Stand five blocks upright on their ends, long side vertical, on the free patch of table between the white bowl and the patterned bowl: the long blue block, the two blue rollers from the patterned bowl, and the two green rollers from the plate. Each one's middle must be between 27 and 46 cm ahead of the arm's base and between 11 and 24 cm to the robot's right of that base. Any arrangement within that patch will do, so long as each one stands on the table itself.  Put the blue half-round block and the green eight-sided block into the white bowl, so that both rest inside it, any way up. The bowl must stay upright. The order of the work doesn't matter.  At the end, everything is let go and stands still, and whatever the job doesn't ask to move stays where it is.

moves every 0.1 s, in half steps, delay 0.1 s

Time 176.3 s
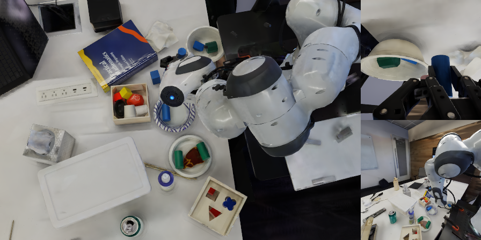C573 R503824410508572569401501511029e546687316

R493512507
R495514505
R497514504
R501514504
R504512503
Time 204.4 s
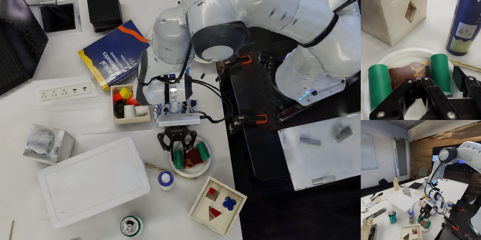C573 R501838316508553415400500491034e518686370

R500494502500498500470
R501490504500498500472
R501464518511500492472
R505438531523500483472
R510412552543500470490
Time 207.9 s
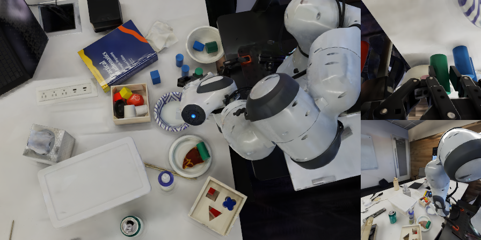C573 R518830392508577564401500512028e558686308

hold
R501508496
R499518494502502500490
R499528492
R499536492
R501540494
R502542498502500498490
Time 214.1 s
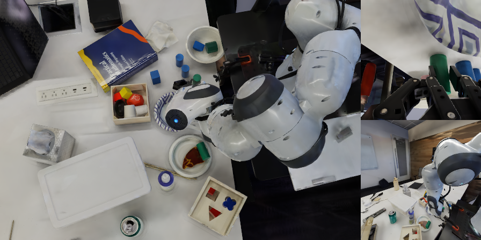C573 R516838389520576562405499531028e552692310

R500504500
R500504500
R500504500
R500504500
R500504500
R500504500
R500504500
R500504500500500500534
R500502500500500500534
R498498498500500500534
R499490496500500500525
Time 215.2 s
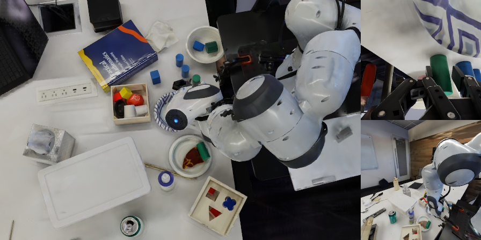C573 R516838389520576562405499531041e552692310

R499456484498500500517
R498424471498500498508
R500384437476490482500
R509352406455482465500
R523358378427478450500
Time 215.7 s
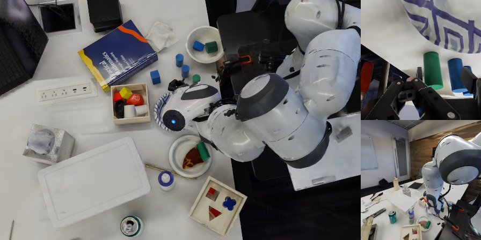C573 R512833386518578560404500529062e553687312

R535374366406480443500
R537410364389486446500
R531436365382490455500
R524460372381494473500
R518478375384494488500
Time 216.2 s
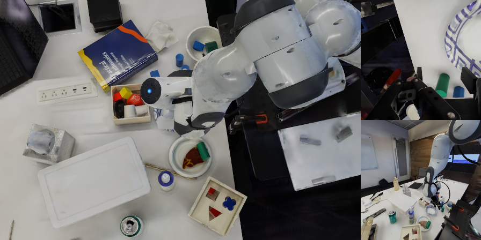C573 R514821363539591515408538509062e546660338

R518492387392490501500
R520502396401488511500
R519506406408484520500
R518512414411482527500
R518518426414478529500
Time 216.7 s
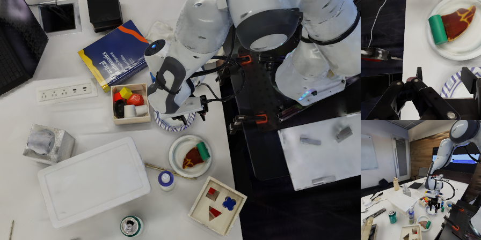C573 R515822345535584458406531483062e535658364

R514522433418474532500
R512520449435476526500
R510518461448480520500
R509510471468486513500
R510500477481490507500
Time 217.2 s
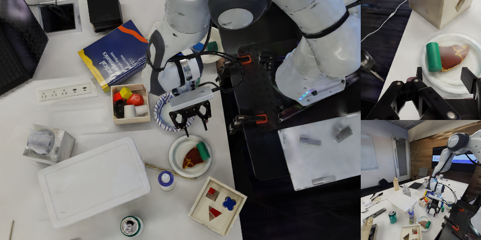C573 R516826337529566430406505466062e527667379

R511494481489492504500
R513488484491492503500
R512488486494494501500
R514488490494494501500
R513490494496496499500
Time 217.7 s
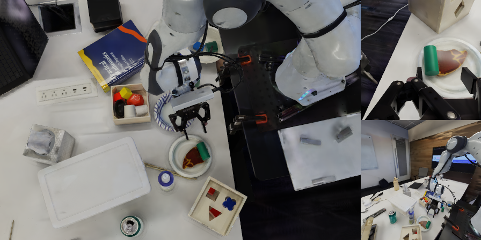C573 R516827334529563427407500463062e525670381

R512492498
R510496502
R510496504
R508498503
R506498503
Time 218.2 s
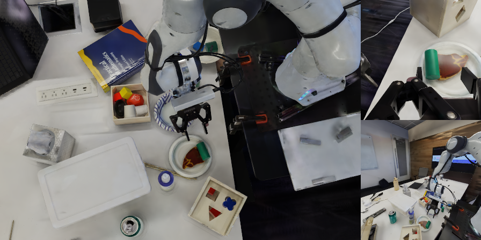C573 R517826334530561427407500462062e525670380

R502496502
R500496502
R500496502
R500494502
R500496502
R500496500
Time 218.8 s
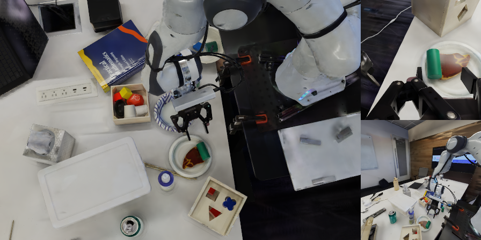C573 R518826334530562427408500462062e525670380

hold
hold
hold
hold
hold
R504516488500500500490
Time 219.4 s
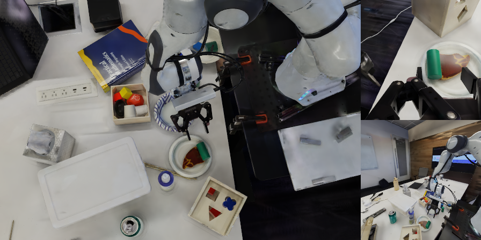C573 R518826334530562427408500462062e526669380

R510530477500500500490
R513544468500500500493
R516558462
R514568464
R509574467
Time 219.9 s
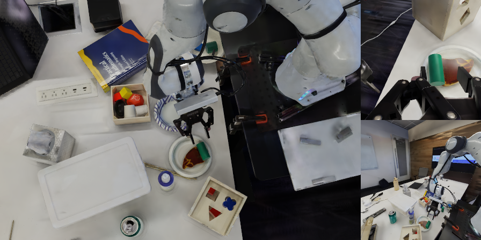C573 R520827330531560427407501462052e525671379

R503572470
R500570472
R495558479
R494546487
R491536493
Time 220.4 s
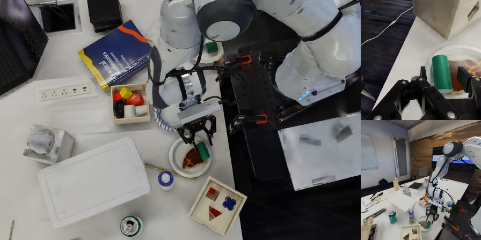C573 R523834326531560427408501462052e521678377

R491530494
R491528494
R491526494
R495524495
R496518497
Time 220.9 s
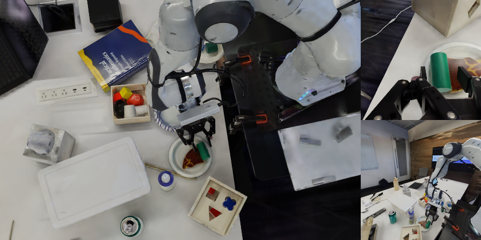C573 R522837325531561427408501462052e520680377

R498510500
R498504502
hold
R498494502
R498494502
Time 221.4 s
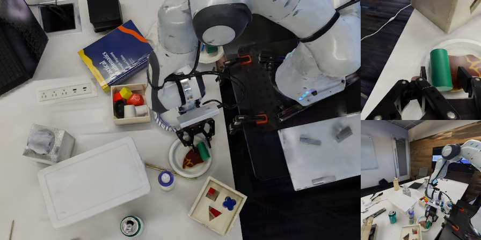C573 R522839325530562427408500462052e520682377

R500494502
R500494500
R500494500
R500494500
R502494500
R502496500
R502494500500500500460
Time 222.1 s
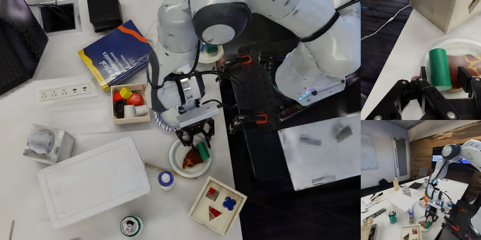C573 R521839325530562427407500462052e520682377

R502494500500500500460
R502494500500500500460
R502494500500500500461
R502490502500500500470
R501486504500500500472
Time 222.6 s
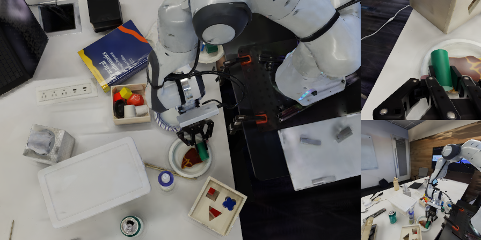C573 R521839325530562427407500462029e520681377

R496464515511502496472
R492442527522506491472
R486412548541508482490
R484390564557508474490
R480378576567506472490
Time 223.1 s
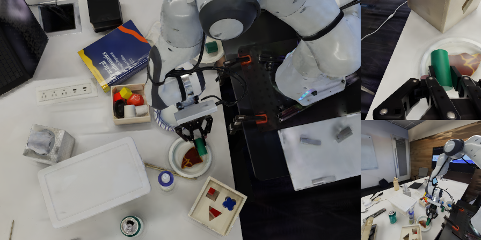C573 R519832329530567432406507466029e524673376

R480374578571506473490
R479376584575504475490
R479380594576502478490
R474386611582500482490
R468388625587498487490
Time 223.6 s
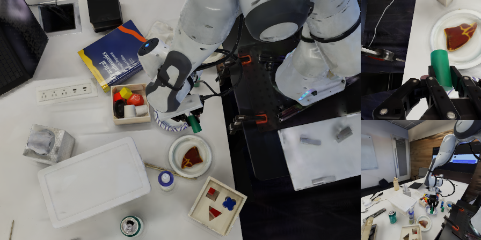C573 R513812346540585466409533475028e541652364

R460408641595498501490
R452428650599498514490
R448480650599500530490
R449526644597502541490
R453586622587506550490
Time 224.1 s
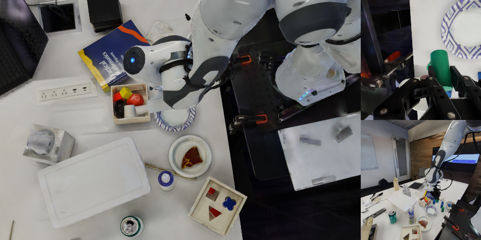C573 R505799373535592520407537495028e552645357

R455634606581508553490
R459656581568508547490
R457660566560506542490
R454626547546502529490
R448590534535500524490
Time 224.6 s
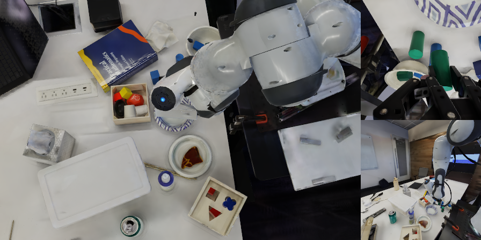C573 R504820387515583553401510513028e545662335

R448548522524498516490
R451522513514498512490
R458506508509498507490
R463498504507498507490
R467498503505498507490
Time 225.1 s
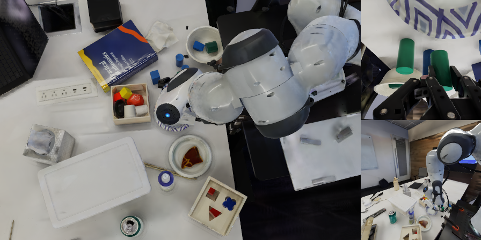C573 R501829390510578561401503513028e542677324

R471498504505498505490
R477500503505498505490
R485502504506498503490
R493502503
hold
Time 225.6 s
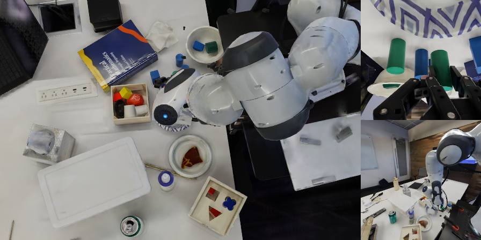C573 R498828390508578563401500513028e543678323

hold
hold
hold
hold
R502498498
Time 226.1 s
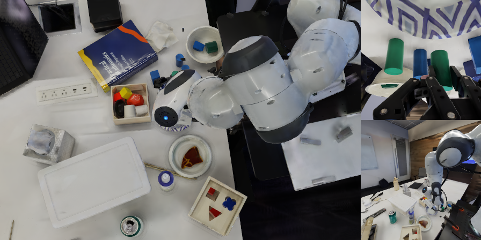C573 R497829390507577564401499512028e543679322

R502498498
R502498498
R502498498
R503498496
R503508496
R503520494496500499490
R503528494494500499490
R503538494492502499490
R500544498494502499490
R498548500
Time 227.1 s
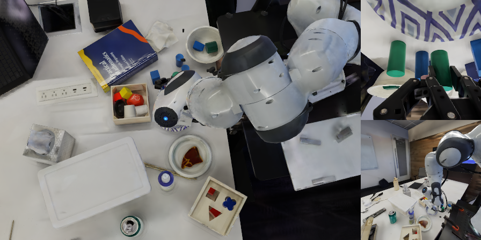C573 R498830390508577563401500513028e542680323

R498548502
R496546501
R496538499
R496530499495498503490
R496524499495498503490
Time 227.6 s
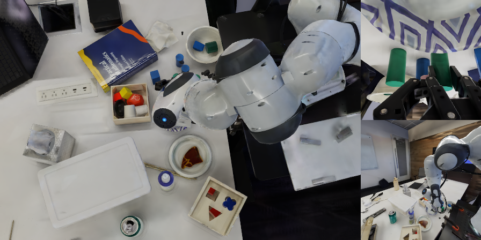C573 R498834390509577563401501514028e540683323

R496522499495498503490
R496520499
R496520497
R498518500
R500512500
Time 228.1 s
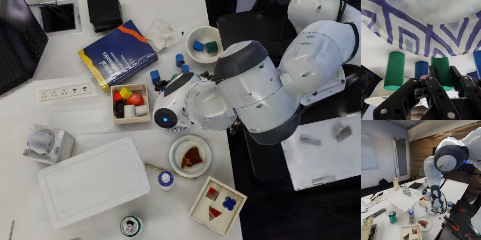C573 R498836390508578562401500513028e540684323

R500506500
R500504500
R500504500
R500504500
R500504500
R500504500
R500504500
R500504500
R500504500
R500504500
R500504500
R500504500498500500534
R500504500498500500534
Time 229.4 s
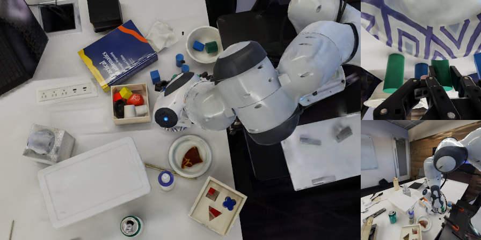C573 R498837390508578562401500513028e539685323

R500500498498500500534
R500490498500500500525
R499466492500500500517
R498446486500500500508
R497396477496500499500
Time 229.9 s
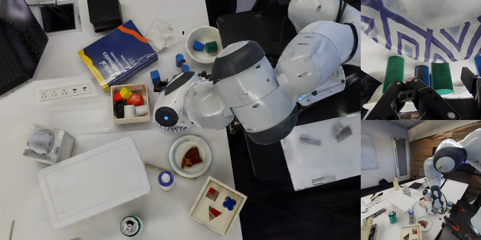C573 R498838390508579561401500513062e539684324

R500350472492500499500
R511330471484500498500
R525326470477498494500
R538362476479498493500
R545396483483498491500
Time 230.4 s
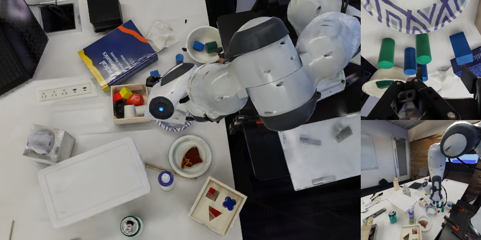C573 R491819386504583555401495514062e545669328

R546434489489498490500
R542458492496496489500
R537472496500494490500
R531476497502494490500
R529478498502494490500
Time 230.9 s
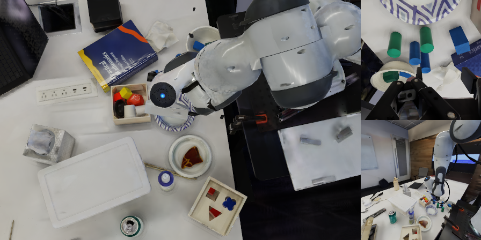C573 R494811385504587550401496515062e550658334

R527476498502494490500
R523478497501496492500
R515482496
R509488497
R502496500
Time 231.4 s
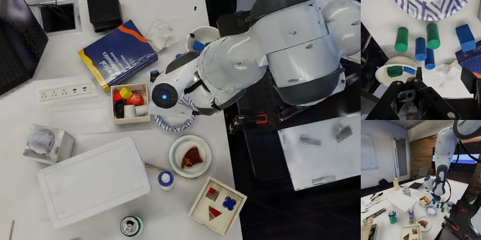C573 R497809384507586551401500513062e552655335

hold
R497504504
R495504503
R495504503
R495504503
R495504503
R495504503
R495504503
R495504503
R495504503
R496504501
R496504501
R494502499
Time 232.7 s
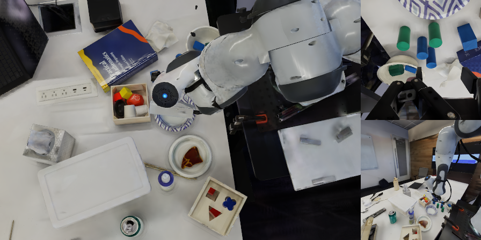C573 R498808385507586551401501513062e552654336

R496502499
hold
hold
hold
hold
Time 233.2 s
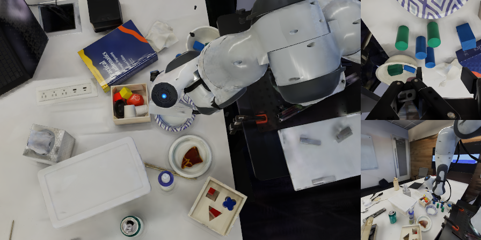C573 R497808385507586551401501512062e552655336

hold
hold
hold
hold
hold
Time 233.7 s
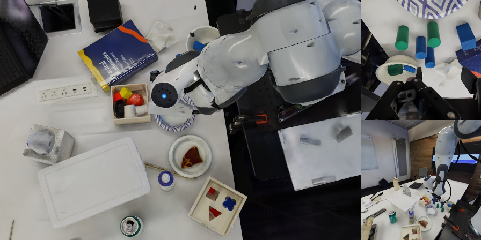C573 R497808385507586551401501512062e552655336

done
